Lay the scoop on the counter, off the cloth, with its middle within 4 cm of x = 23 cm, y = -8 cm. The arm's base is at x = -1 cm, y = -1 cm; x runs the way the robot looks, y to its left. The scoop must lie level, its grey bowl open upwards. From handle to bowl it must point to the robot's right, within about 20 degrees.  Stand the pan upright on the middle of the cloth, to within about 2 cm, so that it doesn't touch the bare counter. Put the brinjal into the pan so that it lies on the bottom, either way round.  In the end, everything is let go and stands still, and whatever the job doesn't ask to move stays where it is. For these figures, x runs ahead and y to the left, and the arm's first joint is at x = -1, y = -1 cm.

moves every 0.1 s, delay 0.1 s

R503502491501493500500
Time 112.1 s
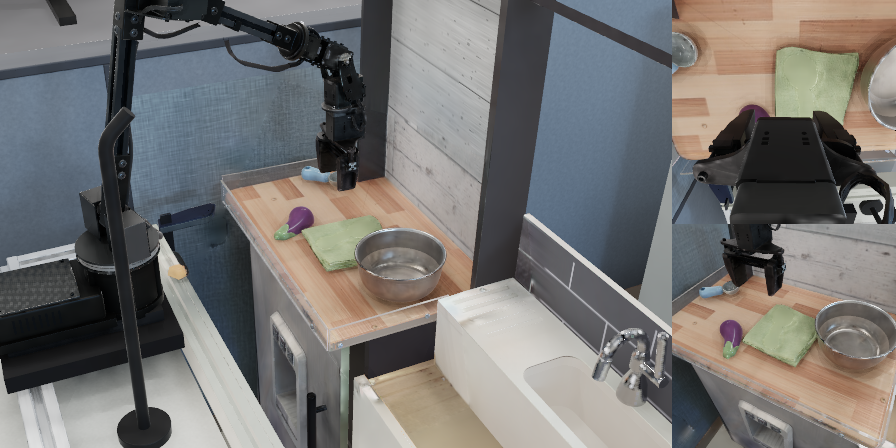C533 R498646507499600495459504591052

R504505481500485500500
R506506475500484501494
R506505472500485501494
R506504473501486500494
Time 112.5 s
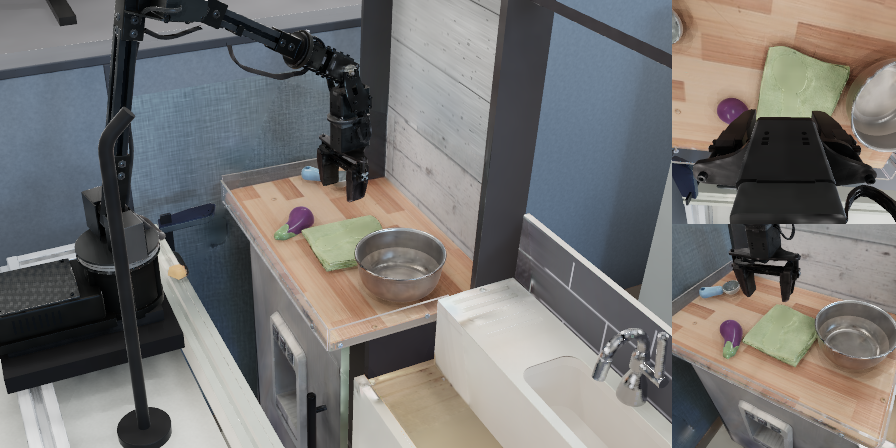C533 R501648501500600495439504579049

R505504474501485500500
R505504475501485501495
R505505475501486501500
R502503484501493500500
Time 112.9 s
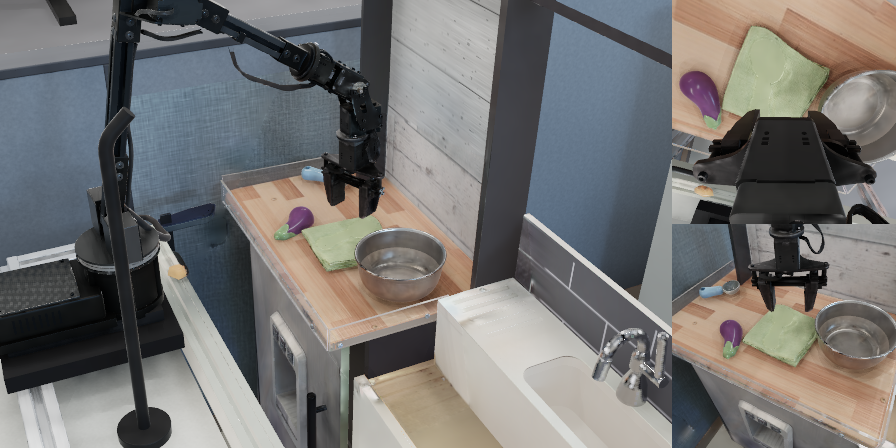C533 R504650492501600497422502562042

R501503485500494500500
R502503485500489500500
R502503484501491501500
R500502489500496501500
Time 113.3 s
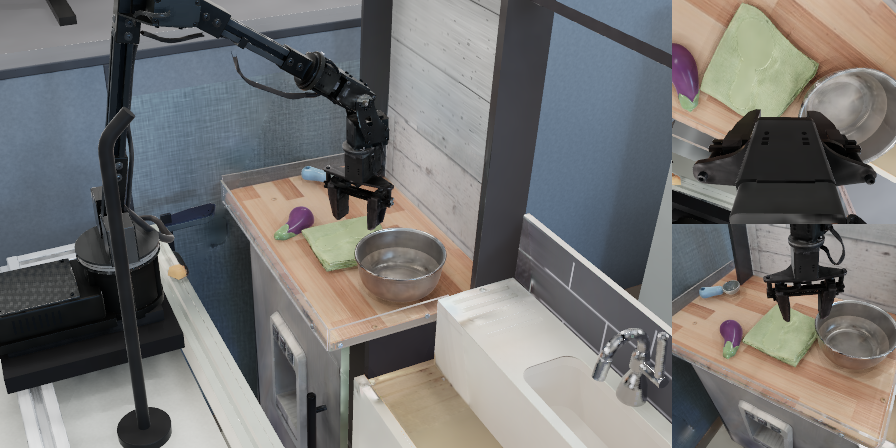C533 R506651486501600499414501551041

R498503491500496501500
R499503491500494501500
R499503490500495501500
R499503491500495501500
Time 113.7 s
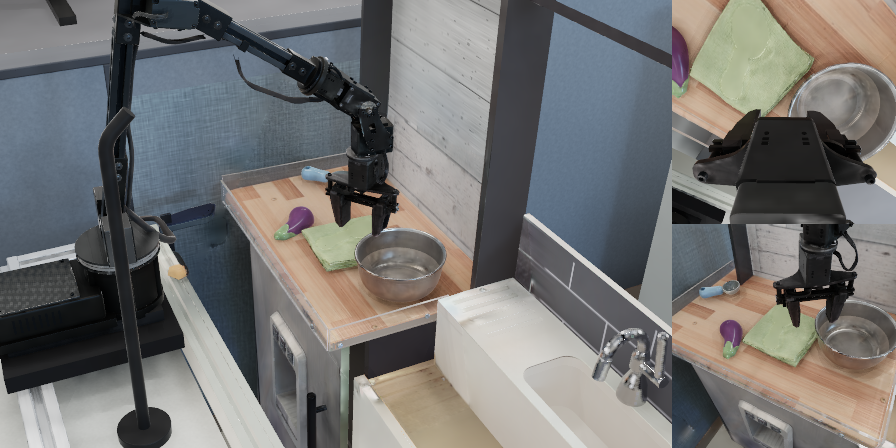C533 R507651483501600500411501545041

R499503491500495501500
R499504491500495501500
R498504493499497501500
R497503496
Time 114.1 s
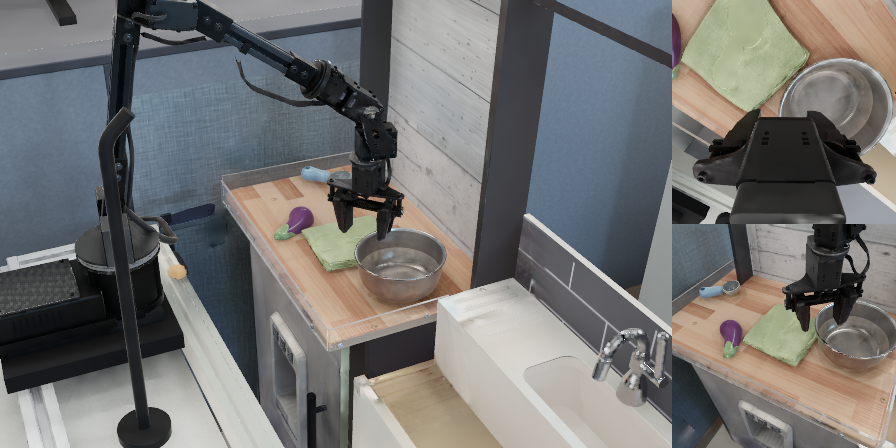C533 R508651480501600501408501539041

R497503498
R497503498
R496503498
R497502499
hold
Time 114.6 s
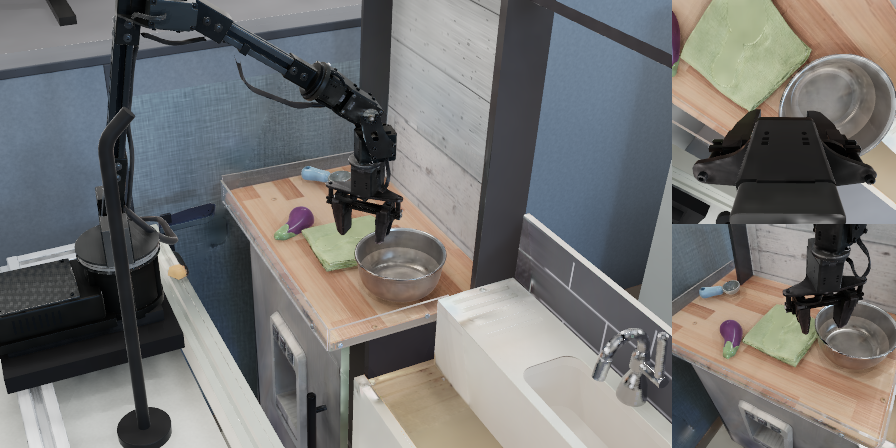C533 R508652480500600500408500539041

hold
hold
R500508500
R500516500
R499521500
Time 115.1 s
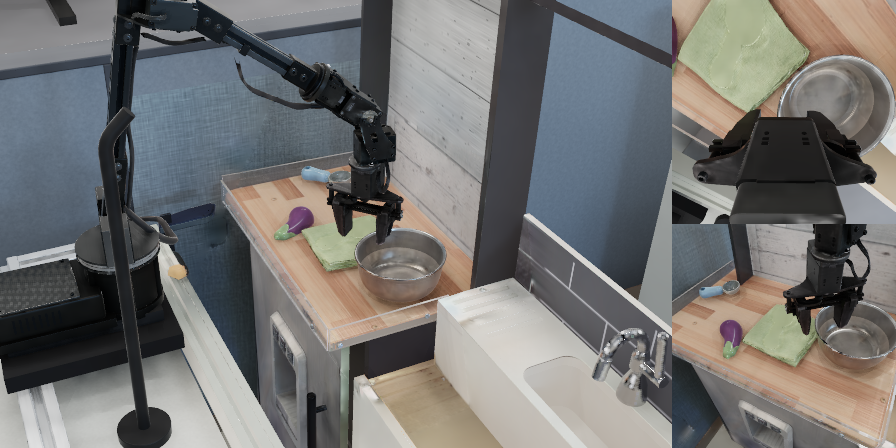C533 R508653480502600501408502539041

R497524499
R497515500500499502460
R498506500500499502460
R500502500500500501475
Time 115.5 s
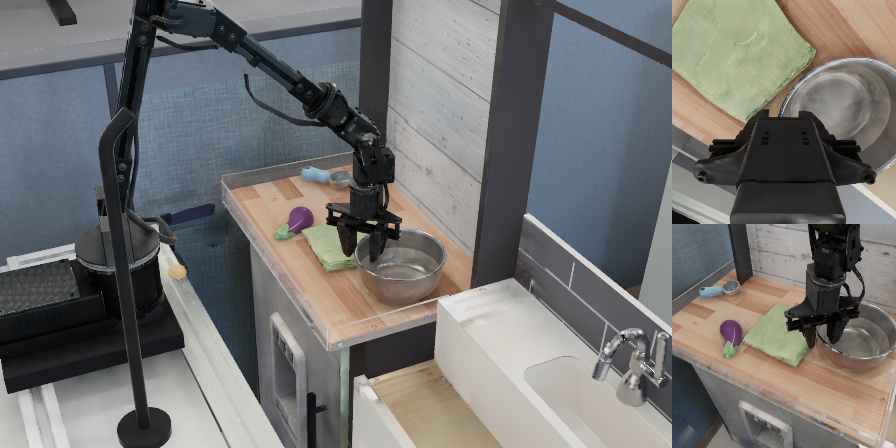C533 R508659480501600500408501538017

R500501500500501500494
R499502501500501501494
R498502501500500501494
R499492501
R499482500
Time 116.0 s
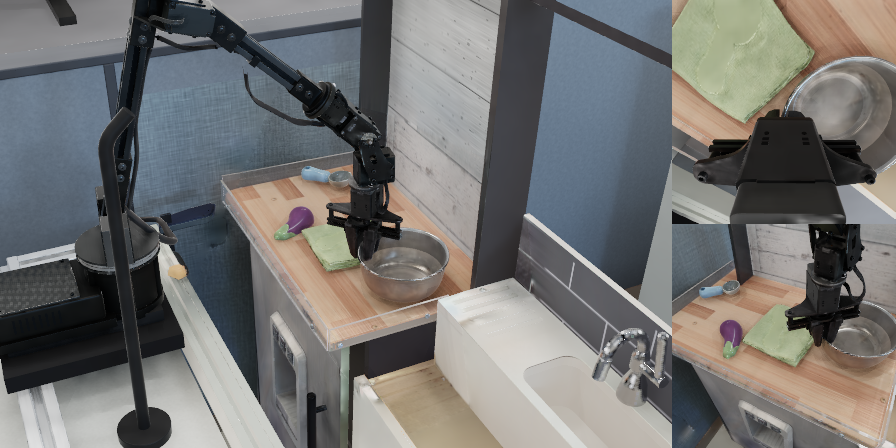C533 R508659480502600500408502538007

R501475501
R501473501
R505479501
R507486502501501496495
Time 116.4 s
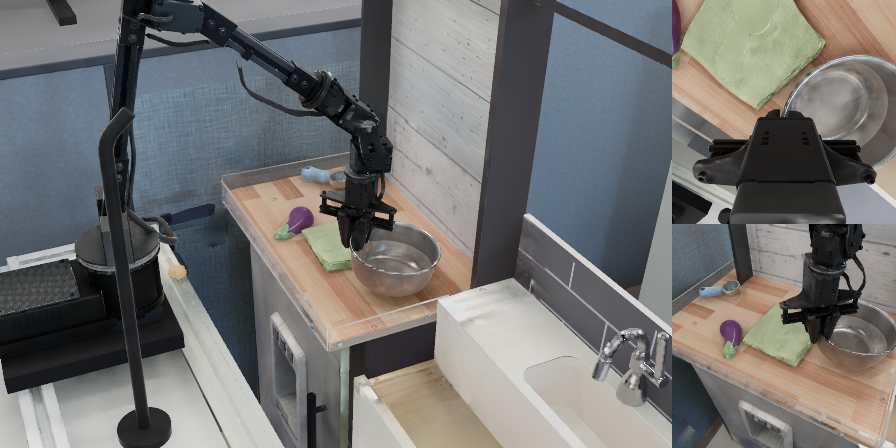C533 R506654479497600499408497538007

R504492501
R505493501
R505493501
R504493501
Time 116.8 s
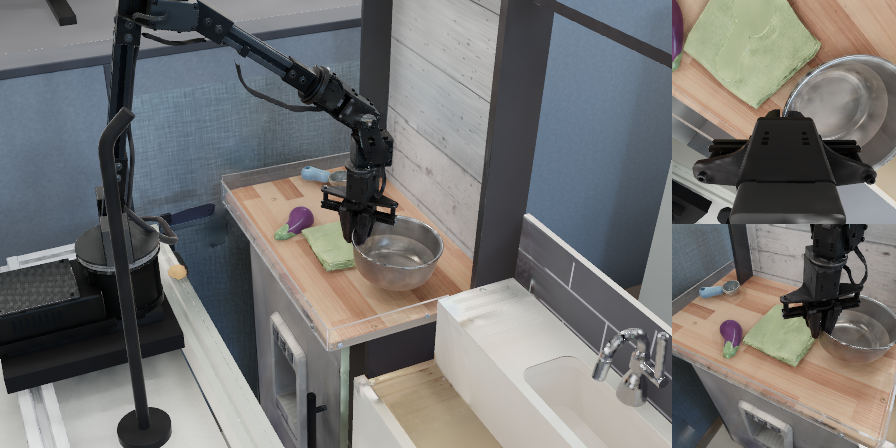C533 R506653479498600500407498538007

R503495500
R502497500
R502498501
hold
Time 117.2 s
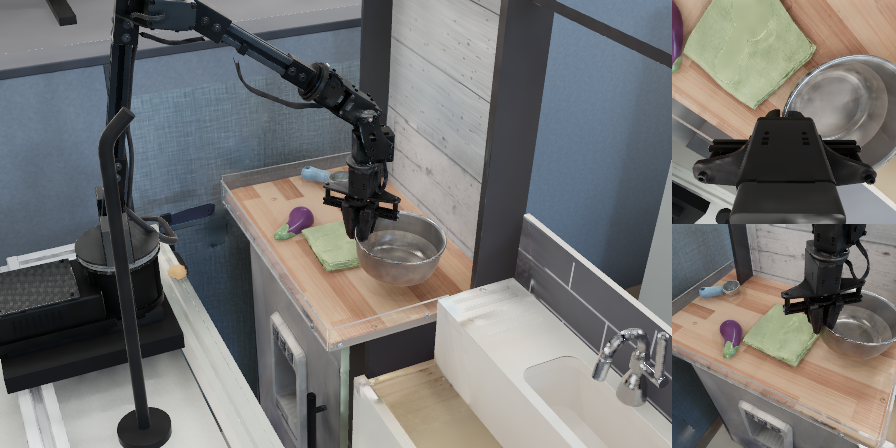C533 R507652480499600500407499538007

hold
hold
R491499512
R482498524
R481498526
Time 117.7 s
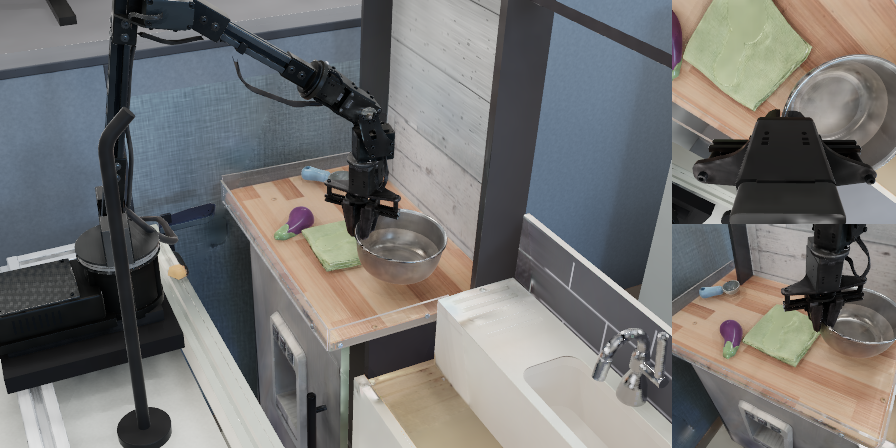C533 R507650481501600501410500543007

R477500531500496501495
R476502530499497501495
R477502527499496501495
R484502518500496501495
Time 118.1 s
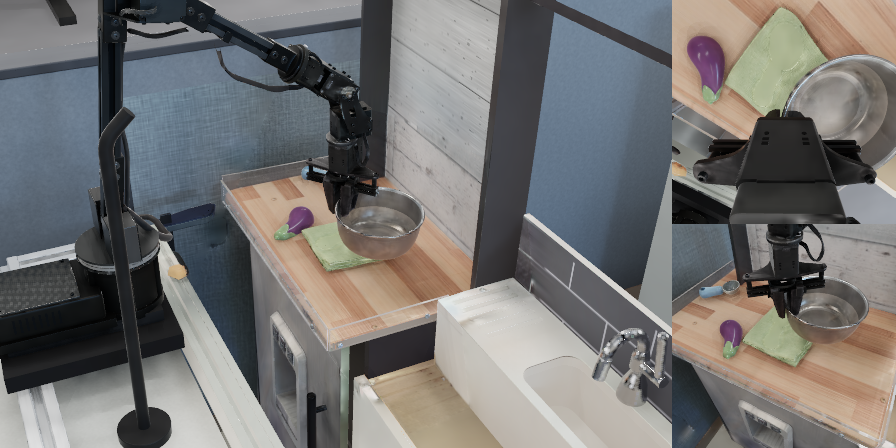C533 R501649491501600501410500543007

R488507512
R489512511
R488513511
R489513510499497501495
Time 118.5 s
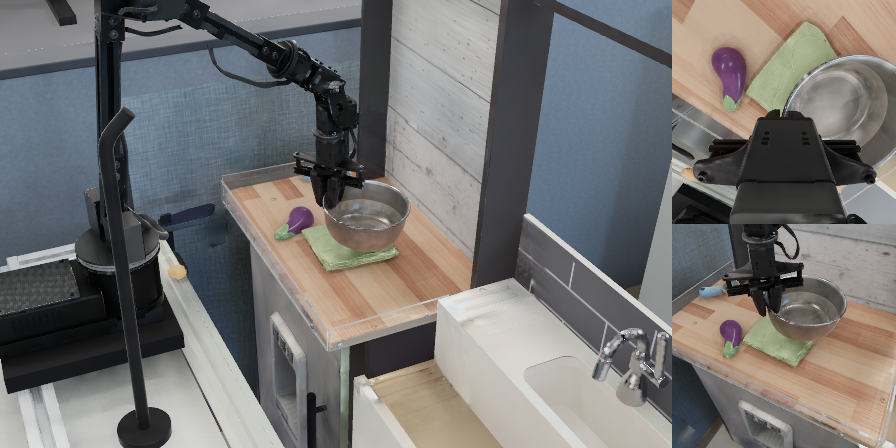C533 R496650497501600502409500541007

R490512507
R491512506
R491511505
R493512503
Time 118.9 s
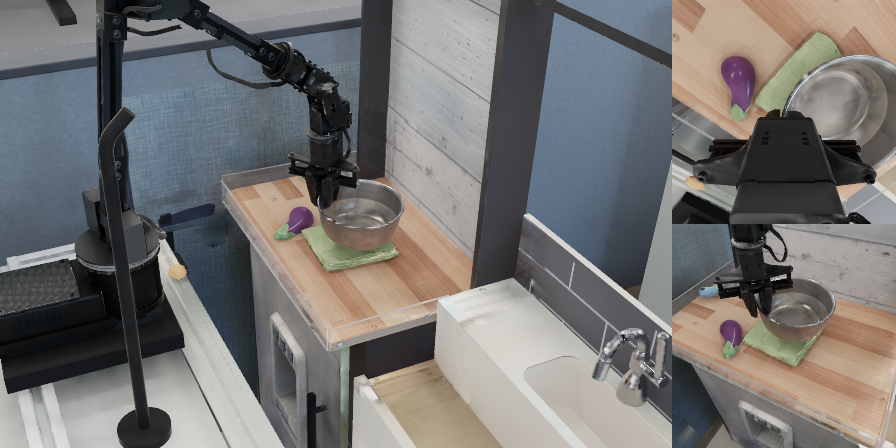C533 R495652500502600502409501541007

R494514501
R495514500
R494510500
R494507500
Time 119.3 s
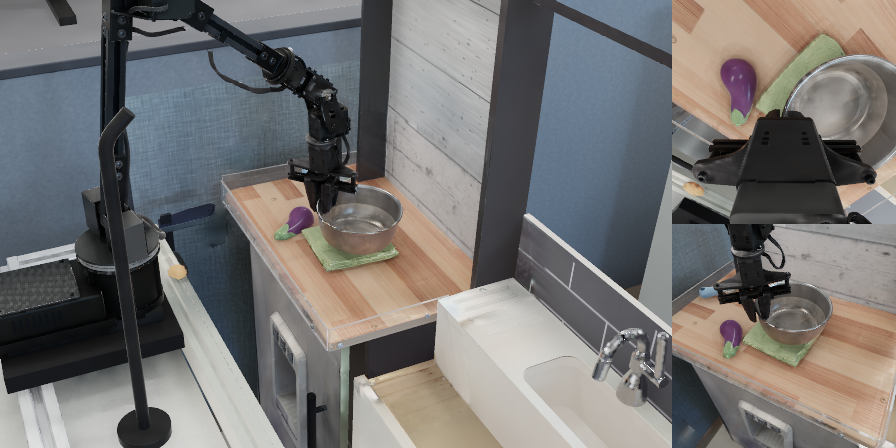C533 R495654500502600502409501540007

R495506500
R495506500
R495506500
R496505500
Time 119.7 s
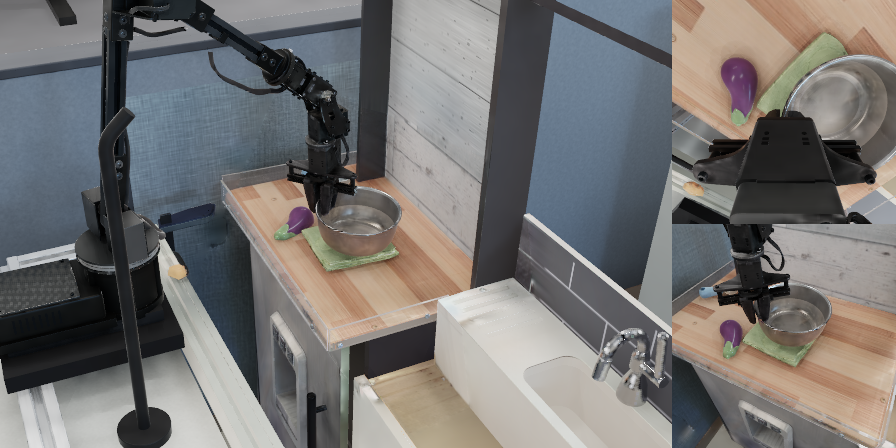C533 R494655500501600502408501540007

R498503501
R499502500
hold
hold
R499501500500500500525
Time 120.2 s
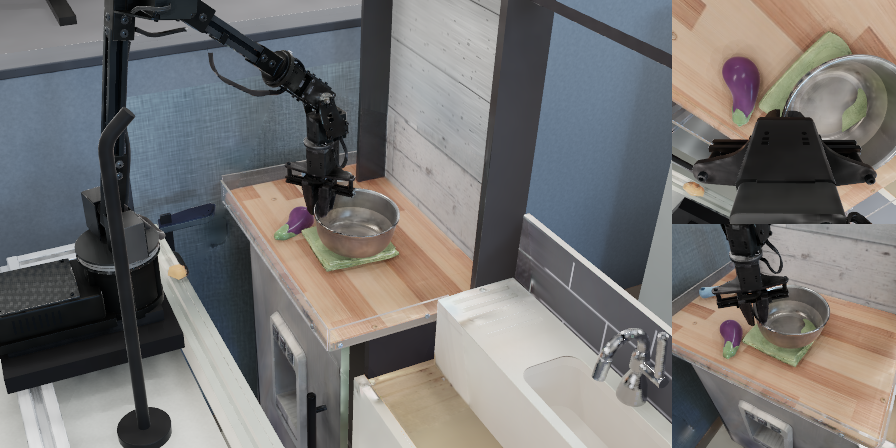C533 R494656500501600501408500540007

R499501500500500500525
R499500500499500500517
hold
hold
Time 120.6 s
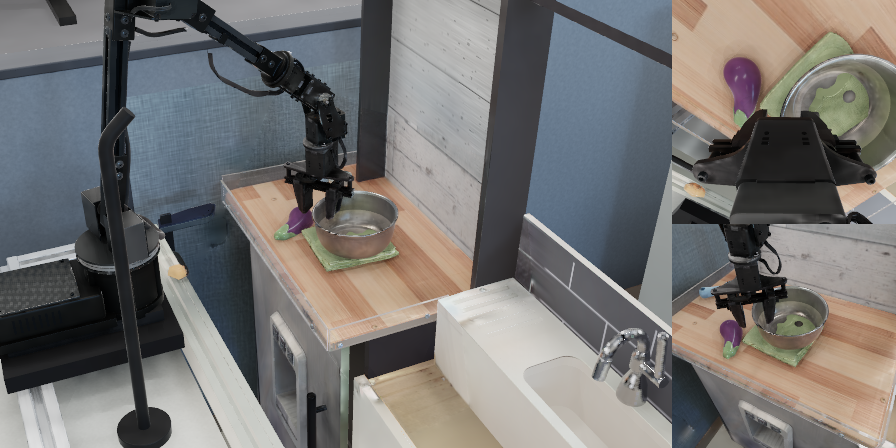C533 R493656501501600501408500540030

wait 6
R499484506499499501500
R497467513498498501500
R495473527494494501507
R495485536490490500507
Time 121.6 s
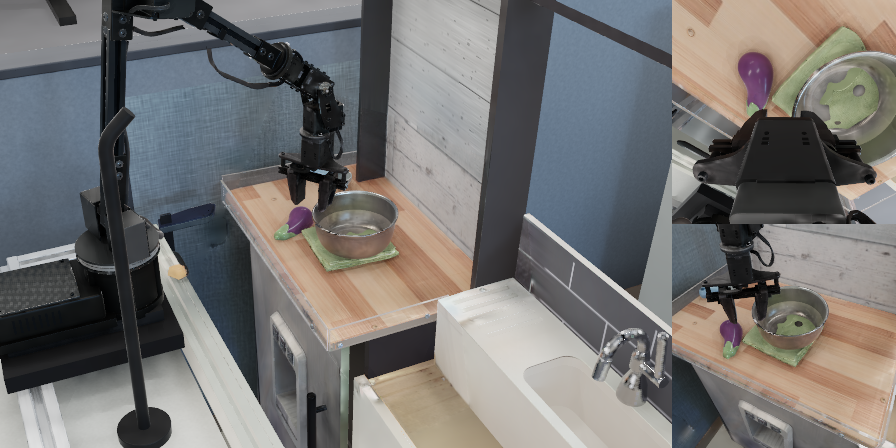C533 R491651503495600496408497540031

R496494526494492500500
R494504521493493502511
R495505519491493502510
R496506521492492502505
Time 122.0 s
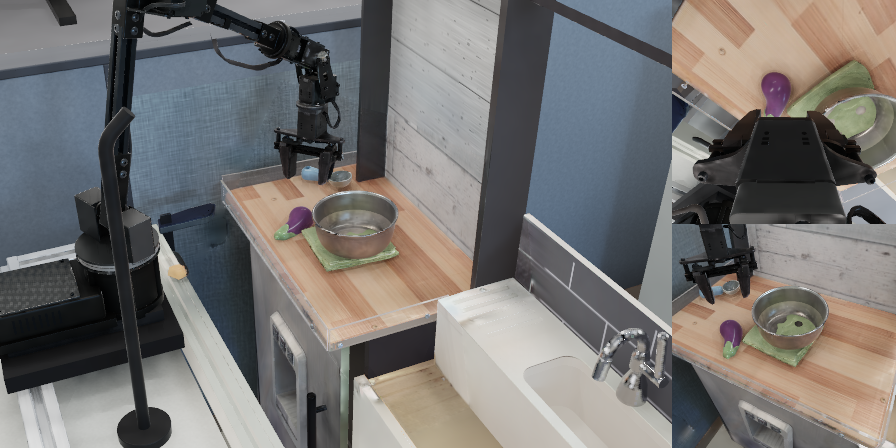C533 R489649513494599485405499531043

R496509512493494502507
R499510502494495501507
R501509498495496500500
R502507499497497500500
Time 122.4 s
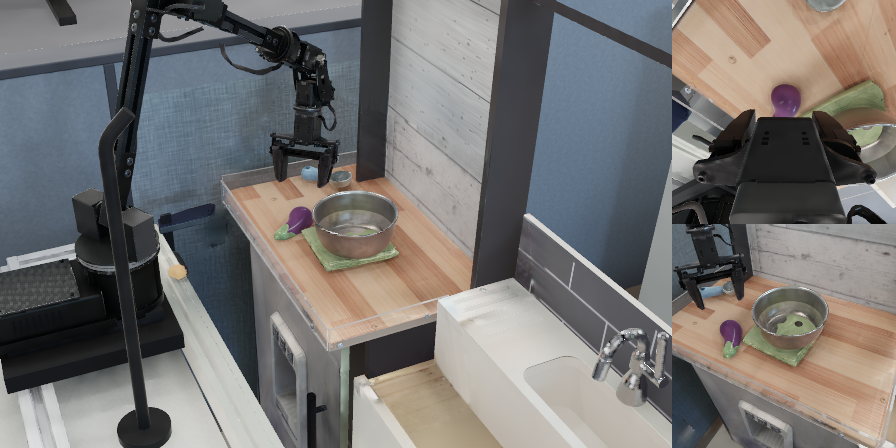C533 R487653517492597475403499524051

R501506499497497500500
R501506499497497500500
R501506499498497500500
R501506499497497500500
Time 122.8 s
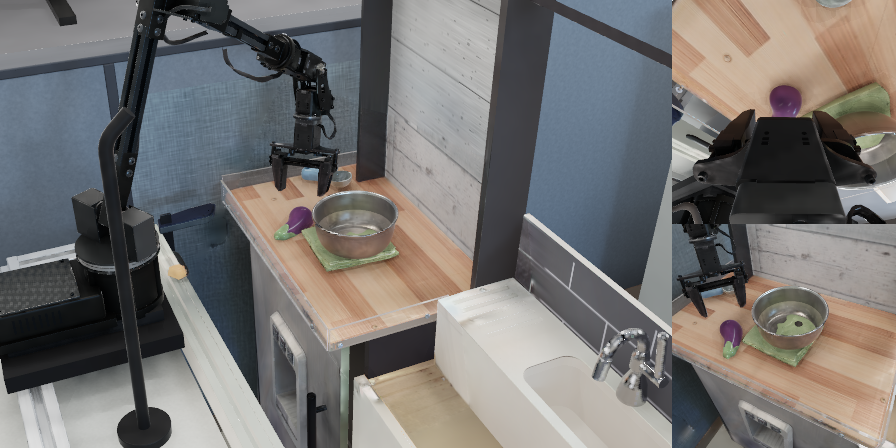C533 R487656516492595471403499522052

R501503500498497500500
hold
R502499501
R502499501
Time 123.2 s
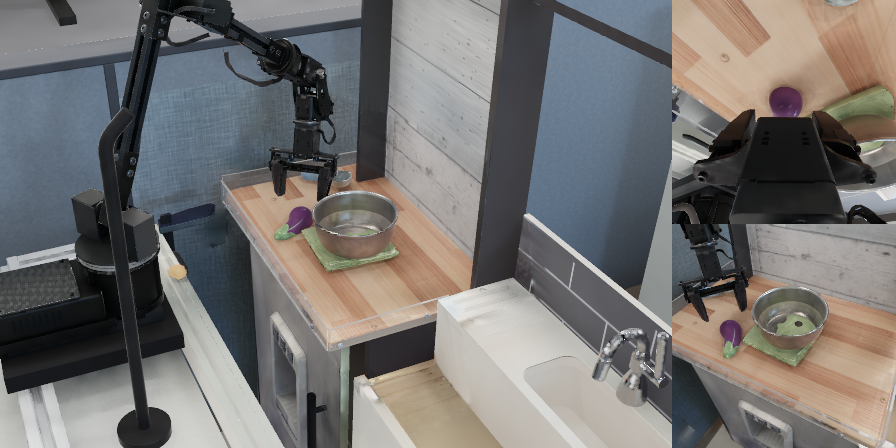C533 R487658515492595468402499521052

R502498501
R502499501
R501499502
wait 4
R500509496
R499519493
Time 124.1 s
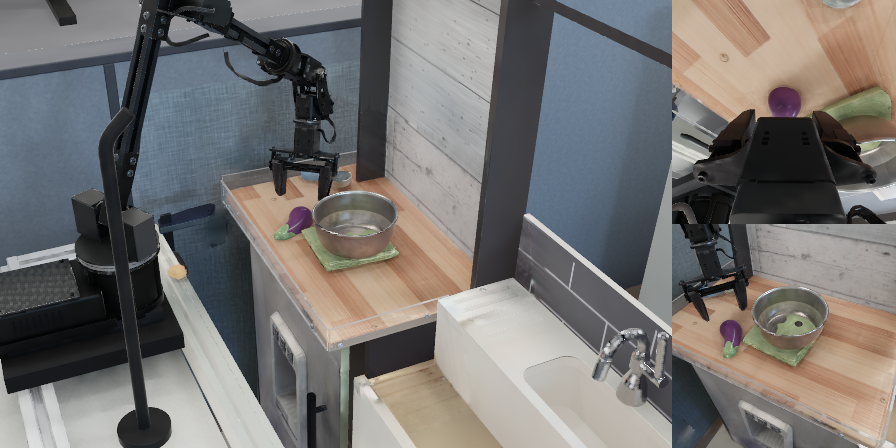C533 R487658516493595468402499520052

R497525490
R496527486498501502500
R498516489498501502460
R498506493498502501460
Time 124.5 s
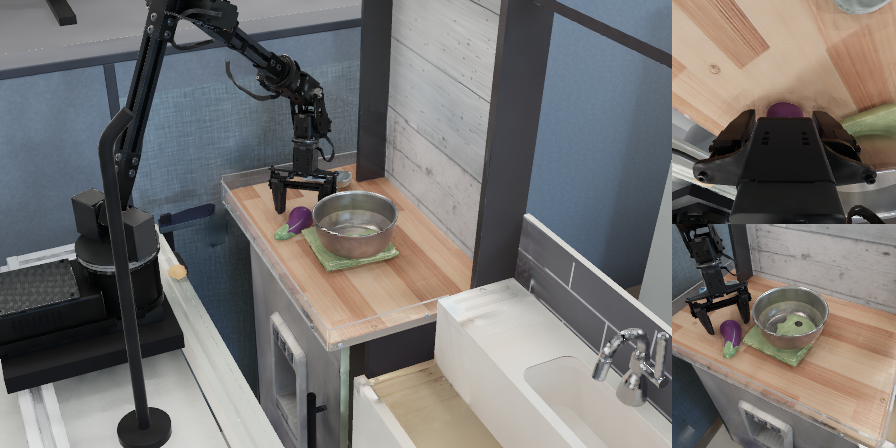C533 R487665514494595469402499518045

R499503495499502501463
R499503495499501501466
R499502496499501500466
R499502496499501500466
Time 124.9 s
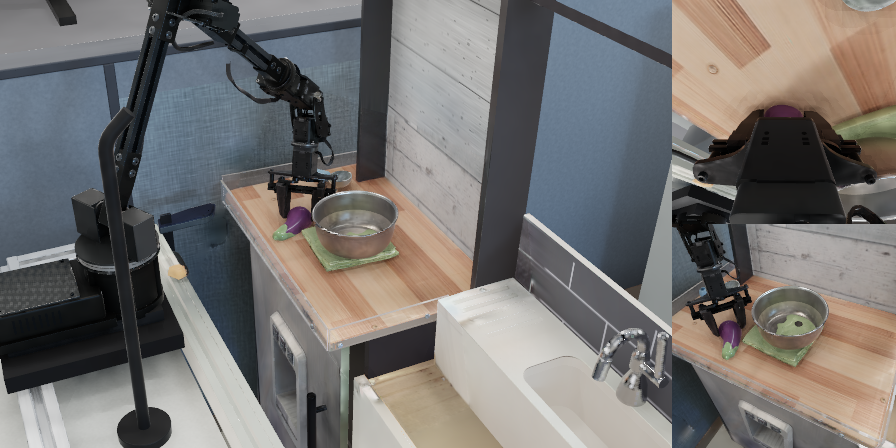C533 R486666514494595469402499518035

R500491500
R500478505
R502471508
R505466510
R507464508503500498490
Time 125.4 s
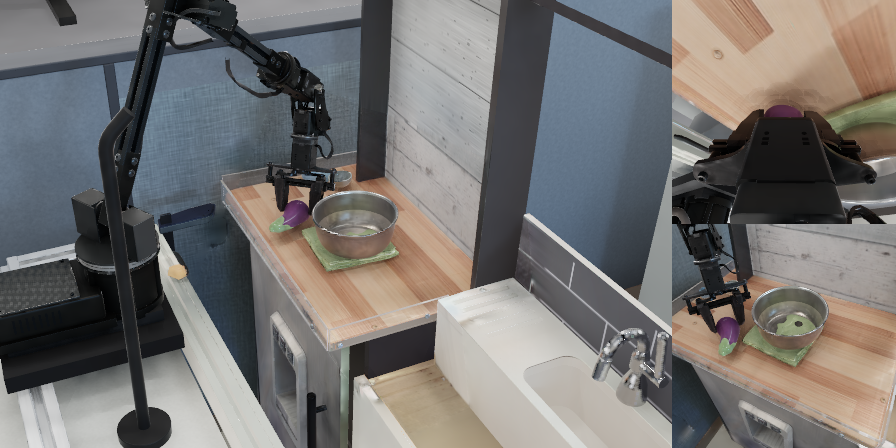C533 R486663513491593465402498519035

R507464504503500499490
R505476503503501499490
R503488504503501499490
R502494502
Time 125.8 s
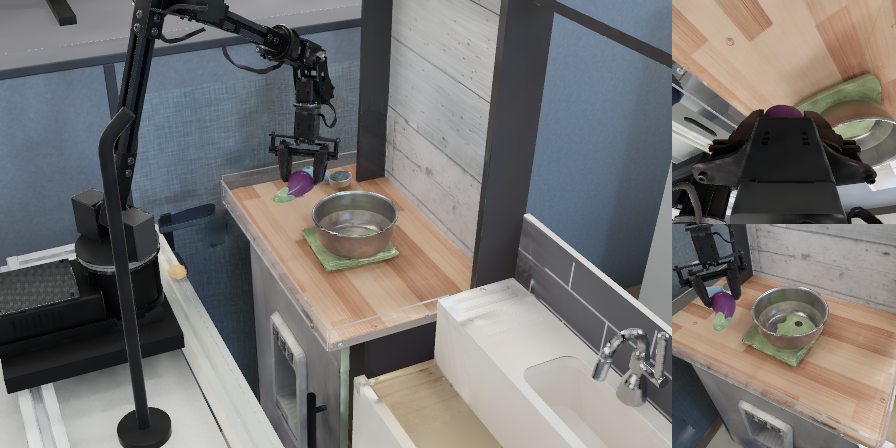C533 R487651515493594466402498517035

R502495502
R502495503
R502495503
R502497501
R501498500
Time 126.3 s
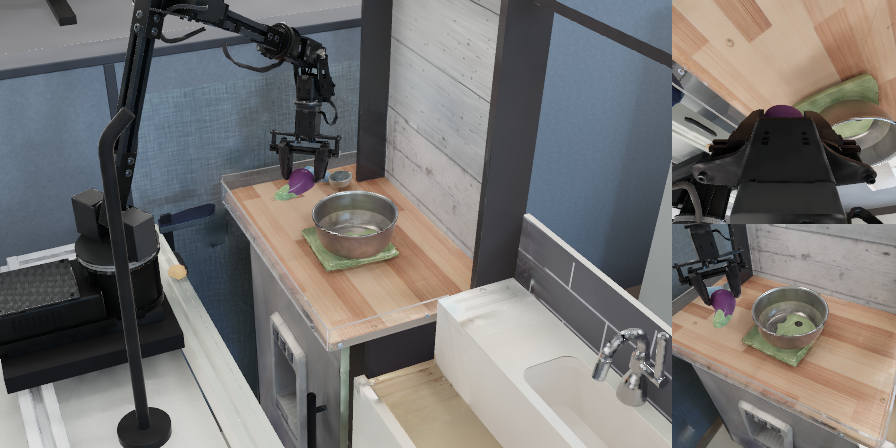C533 R488651515493594466402499517035

R501498501
hold
hold
hold
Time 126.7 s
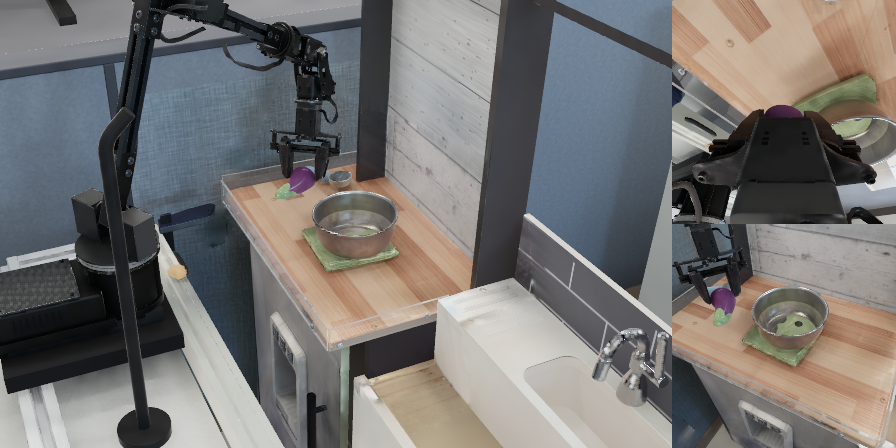C533 R488650516493594467402499517035

hold
R508496492502507498490
R515493483504515497490
R521494478505520497490
R523496478505521497490
R522501479505520497490
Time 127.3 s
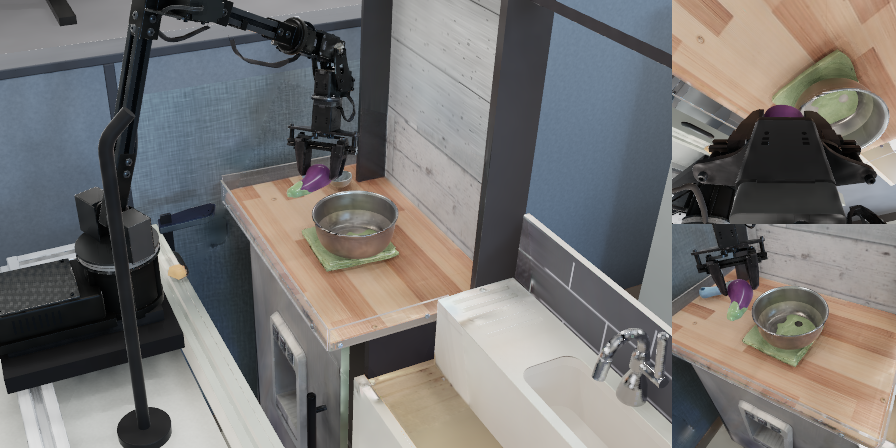C533 R494647511492595471405501531035

R522502479505520497490
R521503479505520498490
R522503479505520498490
R520510482505521498490
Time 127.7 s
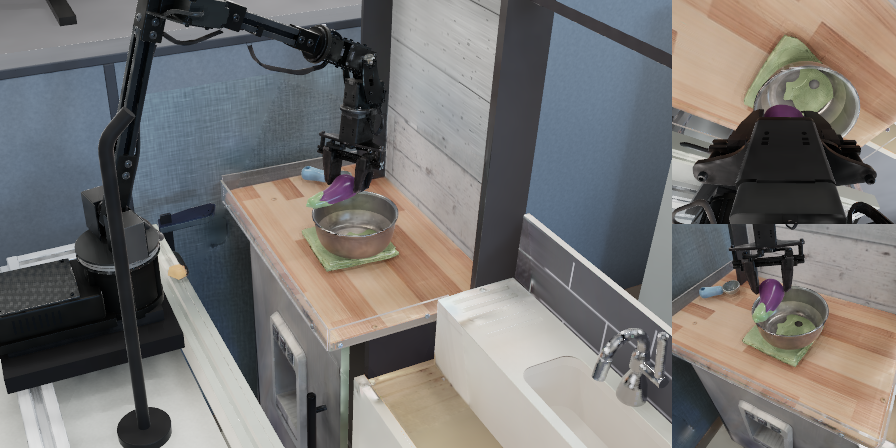C533 R503646502490598480416502554035

R517517484505520498490
R508514491503512499490
R501518495501508501490
R498522499501507501490
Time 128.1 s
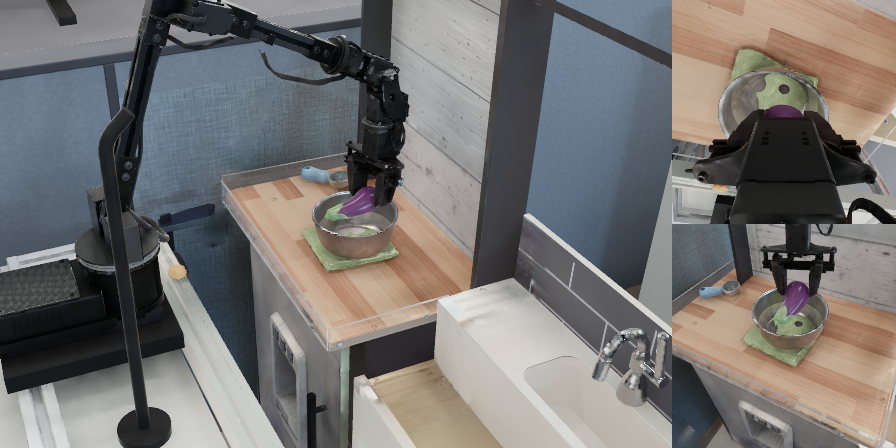C533 R510648496493599491432502573035

R496523499501506502490
R496521498500505503490
R497517499500505502490
R496516499500505502490
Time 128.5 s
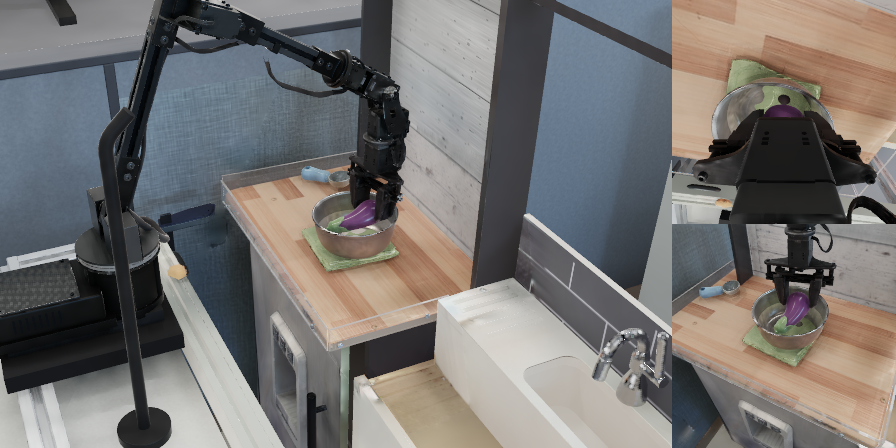C533 R511654496493600493436501577035

R495513499500503502490
R496513499500502502490
R496514499
R495515499499502502490
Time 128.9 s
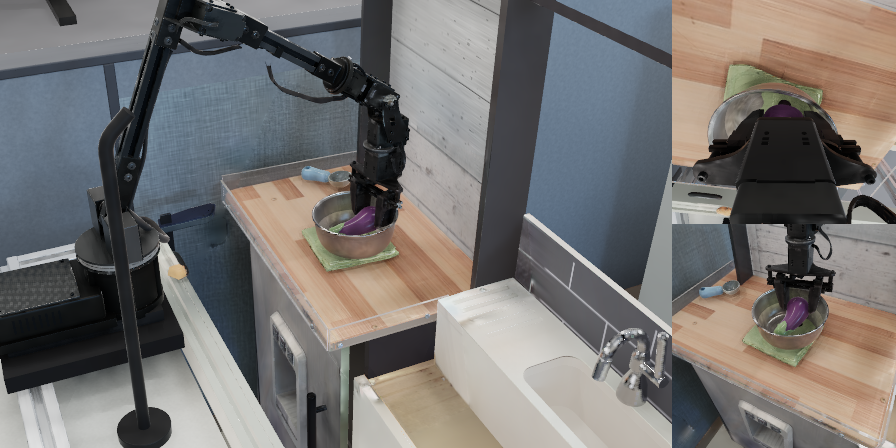C533 R511656496494600494437501578035

R495513499499502503490
R495510499499502503490
R495508499
R496506499
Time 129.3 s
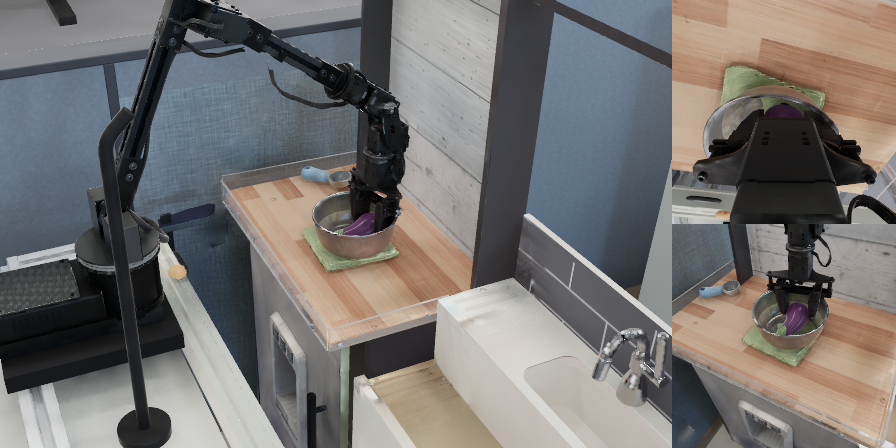C533 R510658496493600493438501578035

R496506499
R496506499
R497505499
R498504500
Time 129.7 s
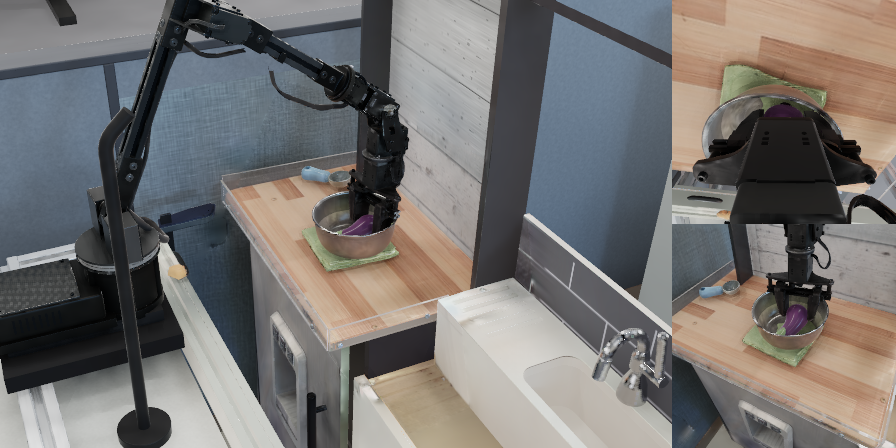C533 R510659496492599493438500579035

R499502500
R499502500
R499502500
hold
R499501500500500500514
R500501500500500500511
R499501500500500500508
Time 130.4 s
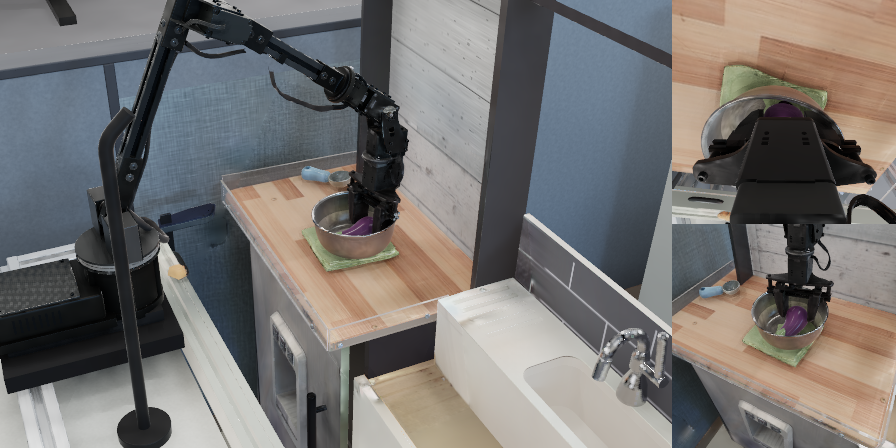C533 R510660496491599493439500579041

R501498500
R501498501
R501498501
R501498500
R501498501
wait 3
R502479502500502500500
R503459505500505499500
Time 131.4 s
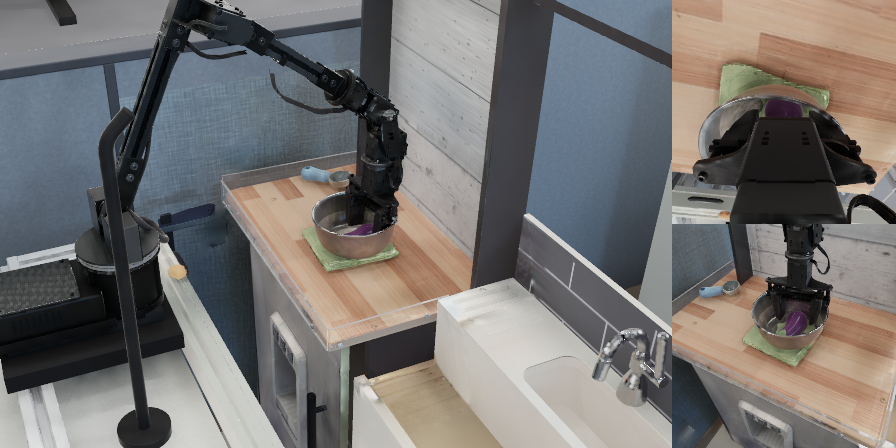C533 R509660495490599492440500580045

R498463517501512497500
R494474527502517495500
R487488531501517497500
R483493537501515497500
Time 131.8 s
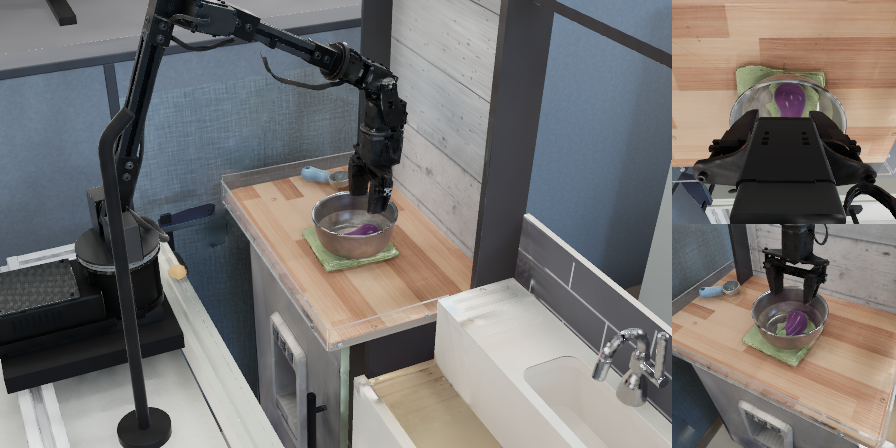C533 R508650499491599495461501592045

R483495538501515497500
R483495538501515497500
R485495539501515497500
R485498539501515498500
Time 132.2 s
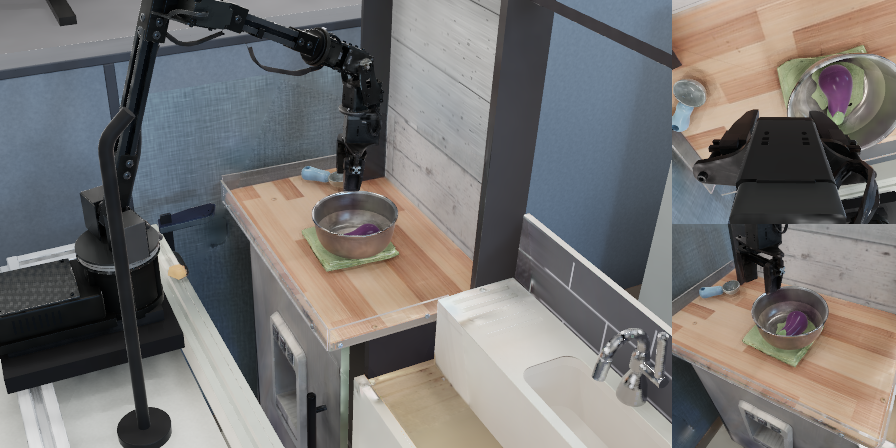C533 R501649512493600497488502599045

R486498539501516498493
R486502537500516498493
R486502538499515498494
R486501538499515498500
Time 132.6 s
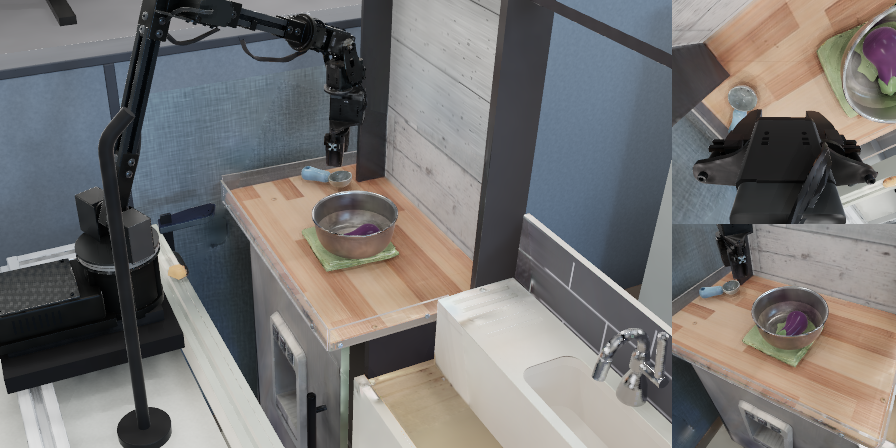C533 R498647525497600501514500599039

R490502524499507499500
R490507519499506499500
R492510520499511499500
R493510520500509499500
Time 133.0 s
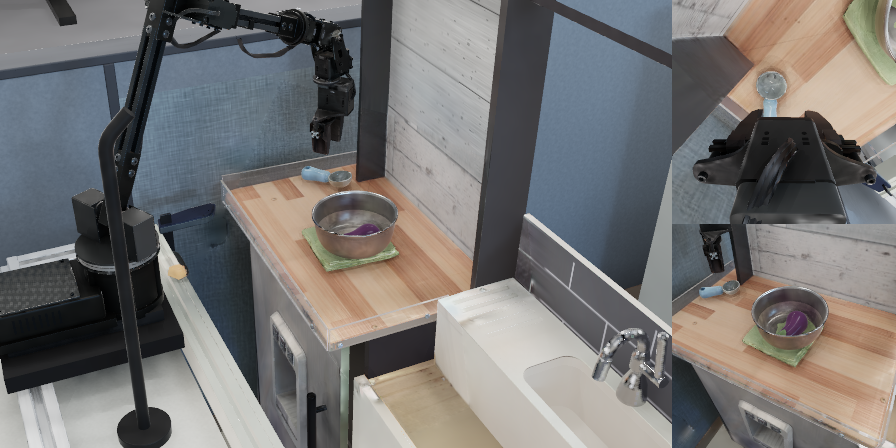C533 R493649536498600502537499593037

R494513512499506499500
R496513506499505499500
R498512503499504498500
R498511502499503499500
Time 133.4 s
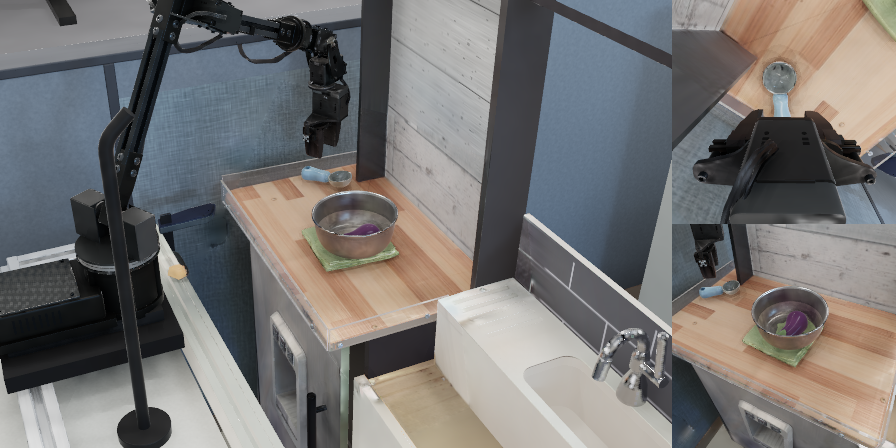C533 R492653540498600503548498588037

R498509502499502499500
R497510501498502499500
R497510501498502499500
R497510501498502499500
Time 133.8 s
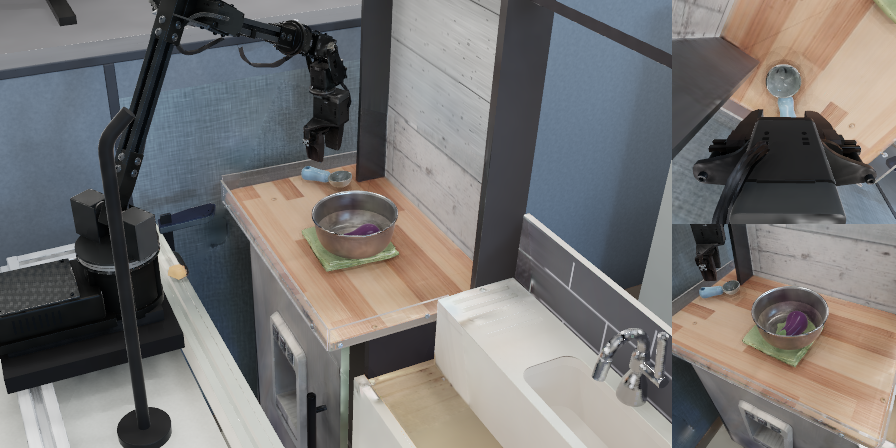C533 R492655542500600504554497584037

R497507500
R497505499
R497503500
R497504500
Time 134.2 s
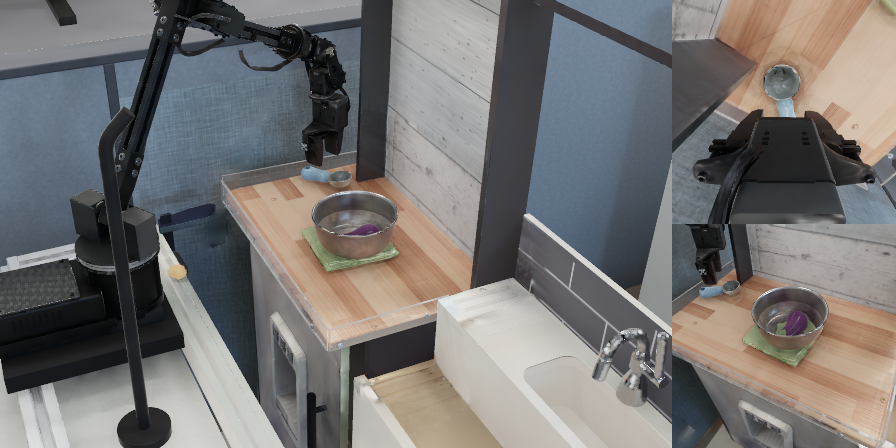C533 R492656542500600503556497583037

R498503500
R498503500
R498503500
R498502500
